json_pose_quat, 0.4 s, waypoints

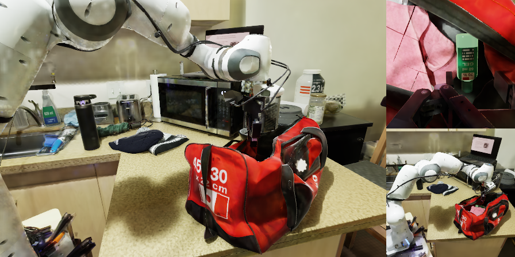R 707 -122 121, 0 -1 -100, 73 69 0, 54. Camera 89 -506 427, 62 70 -34, 74 -67 -3
{"arm": {"position": [0.707, -0.122, 0.121], "rotation": [0.004, 0.395, 0.919, -0.003], "gripper": 0.054}}

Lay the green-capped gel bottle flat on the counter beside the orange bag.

{"arm": {"position": [0.719, -0.127, 0.017], "rotation": [-0.003, 0.375, 0.927, -0.002], "gripper": 0.055}}
